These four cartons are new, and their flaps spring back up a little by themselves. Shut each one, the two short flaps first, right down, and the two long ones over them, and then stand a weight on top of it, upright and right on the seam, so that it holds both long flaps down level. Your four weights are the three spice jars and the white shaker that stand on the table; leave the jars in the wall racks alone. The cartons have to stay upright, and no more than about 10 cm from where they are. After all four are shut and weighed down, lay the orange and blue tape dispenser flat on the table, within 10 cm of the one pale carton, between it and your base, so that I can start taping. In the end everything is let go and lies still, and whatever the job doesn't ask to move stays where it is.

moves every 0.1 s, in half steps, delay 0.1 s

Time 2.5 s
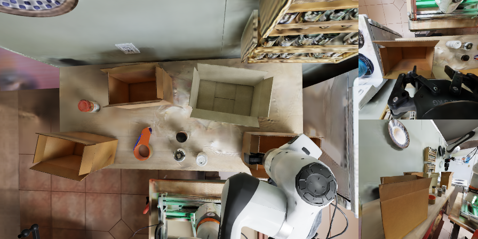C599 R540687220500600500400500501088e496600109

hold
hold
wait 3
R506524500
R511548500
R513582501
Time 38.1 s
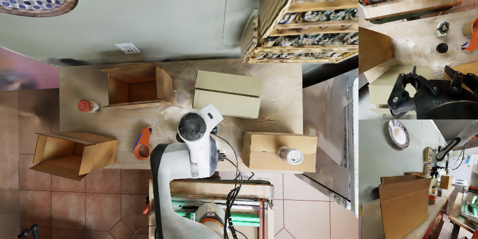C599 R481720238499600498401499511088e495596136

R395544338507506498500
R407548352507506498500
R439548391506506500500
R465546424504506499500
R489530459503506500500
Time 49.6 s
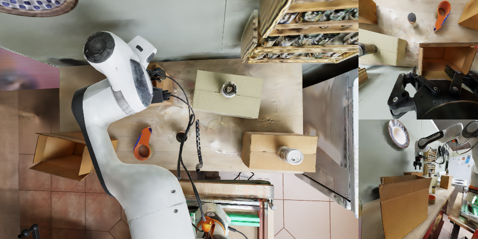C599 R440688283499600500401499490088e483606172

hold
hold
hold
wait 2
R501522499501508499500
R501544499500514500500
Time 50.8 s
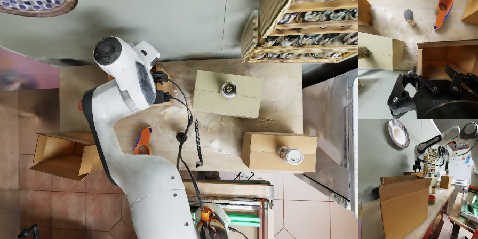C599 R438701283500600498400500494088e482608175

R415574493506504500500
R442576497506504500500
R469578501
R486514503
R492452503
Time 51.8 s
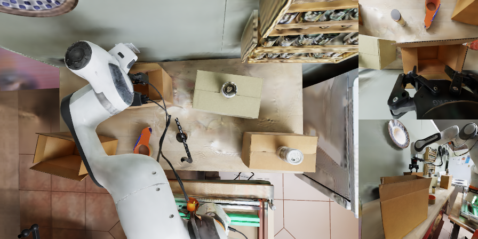C599 R421695282499600501400499495088e477611178

R357506487
R400556500
R444592509
R513586518
R558564523
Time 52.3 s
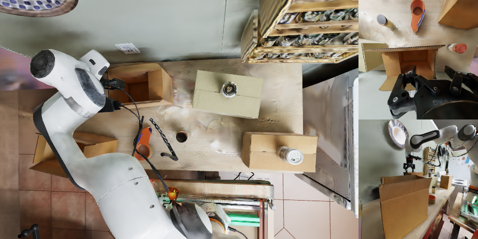C599 R402698278500600499400500495088e471615181

R577560519
R579566510
R555570498
R534570488
R518506484
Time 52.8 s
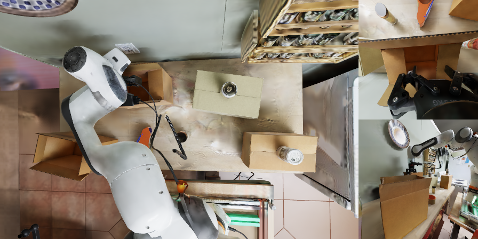C599 R413712283500600499400500497088e473616184

R511442486
R513384498
R519346507
R521364551517498503500
R519398593530498504500
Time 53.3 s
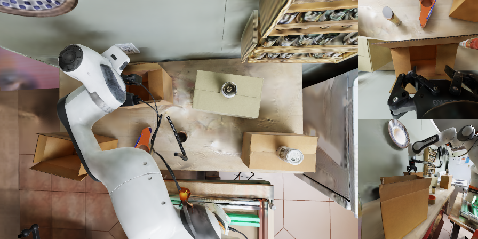C599 R416700284501600502400501497088e475614181

R518450617535498504500
R515484628537498502500
R505504607530496501500
R499510585524496501500
R492508554516496501500
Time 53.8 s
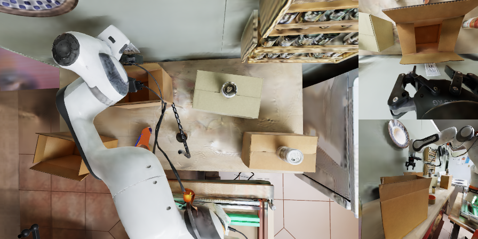C599 R420689302500598521400500497088e475614182

R491502533510498501500
R490498519506498500500
R492496514
R492498511
R493500510
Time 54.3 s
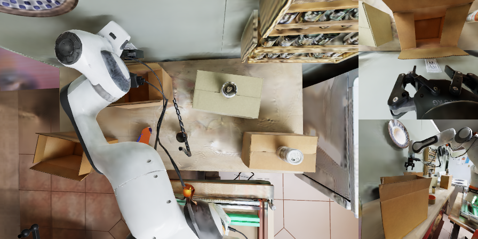C599 R420690306499597525400500497088e475616183

R492502509
R493502507
R496502504
hold
hold
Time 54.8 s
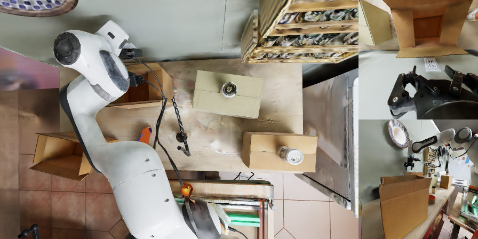C599 R419690307499597526400501496088e474616184

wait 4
R500520494496500501500
R498540490492498500500
R497558489492498500500
R497570486493500502500
R498556459482500502500
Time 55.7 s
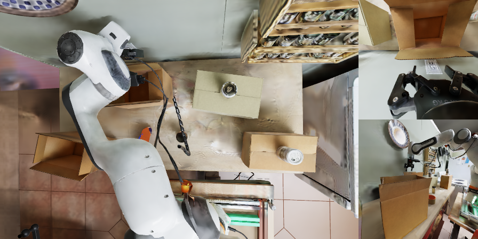C599 R419694307500597524400501495088e474617185

R502538432469500503500
R503532414460502503500
R501532407456500502500
R500544419468500502500
R499556432479500505500
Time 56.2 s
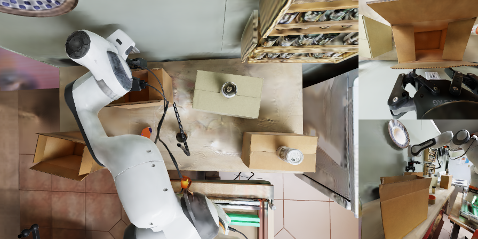C599 R420703297501600508400502495088e473619186

R498504442487502504500
R500446445490502504500
R503400417493502504500
R508374382493502504500
R511402336494502503500
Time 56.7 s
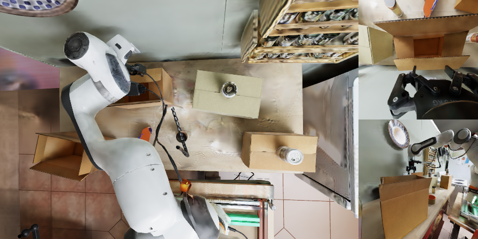C599 R419700290501600503400501494088e474616183

R519444299494502503500
R525488285494504500500
R529516289496506499500
R527556345499506501500
R524588401499508501500
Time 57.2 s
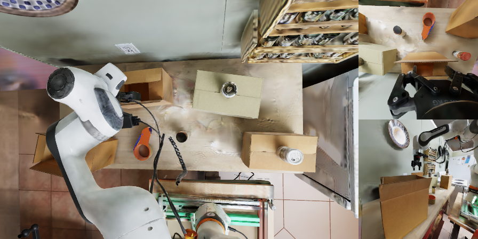C599 R419690263500600500400500492088e480603164

R519576477500508503500
R513552532499508501500
R507534571499508501500
R503528595499506501500
R499548593
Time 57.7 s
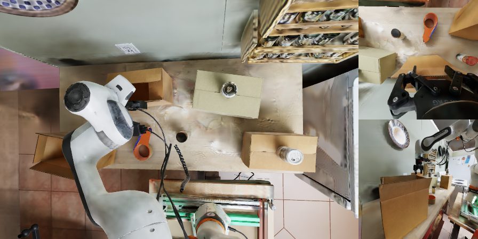C599 R421700261500600501400500494088e481602162

R494572584
R494562555
R495542531
R497516514
R500498506
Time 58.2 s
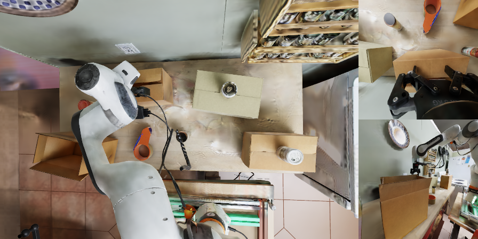C599 R421710273499600500400499495088e477608173

R503496503
R504498499
R504500499
R503500497
R503500497
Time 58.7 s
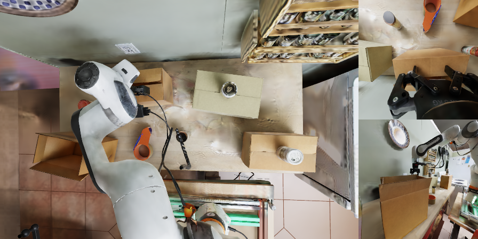C599 R420710274499600501400499495088e477609174

R501500496
R501500496
R501500496
R501500496
hold
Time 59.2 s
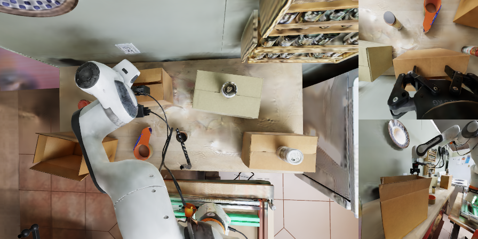C599 R421710274499600500400499495088e477608174

hold
hold
R510484490
R521466478
R556474442
R588486407
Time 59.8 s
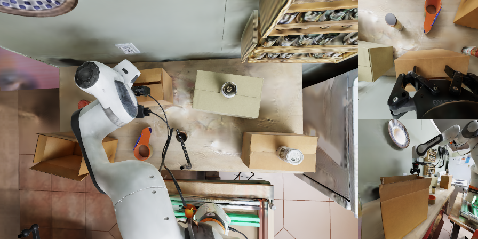C599 R422709273500600500400500495088e478608172

R611510376
R618528361
R608536368504500507500
R597538380506500506500
R603546377507500507500
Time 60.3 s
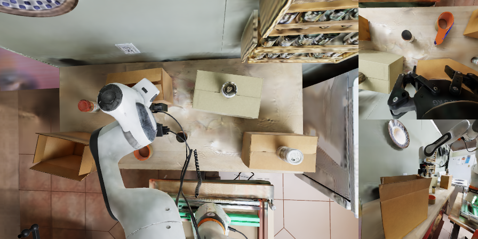C599 R440712256503600498400503495088e485600157

R611554371506500508500
R612564372506502508500
R608568377506502508500
R578560408509502508500
R548552436509500508500
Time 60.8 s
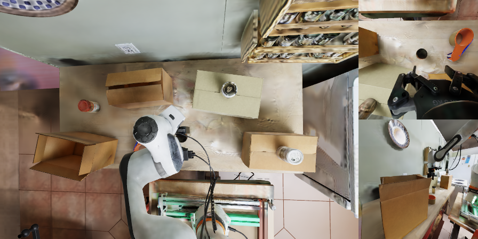C599 R459723236503600497400503495088e490597142

R522530463509500508500
R508514483507502507500
R504502493506502508500
R501496499506502508500
R501496499506502508500
